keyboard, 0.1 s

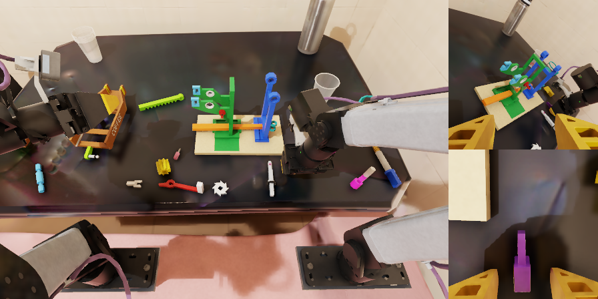R 191 534 317, 0 97 25, 100 -1 5, 36. L -212 313 325, 76 18 63, 61 -55 -57, 41. Camera 547, 0 82 57, 100 0 0

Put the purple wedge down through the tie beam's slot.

R> x1
